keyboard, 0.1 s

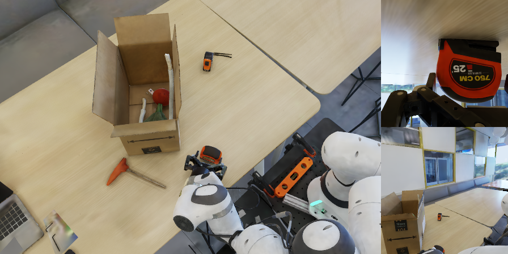R 56 1177 471, 27 50 82, -95 0 31, 84. Camera 1228, -1 89 45, 100 1 0

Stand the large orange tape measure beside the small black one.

> d1 r1 w2 k4 j1
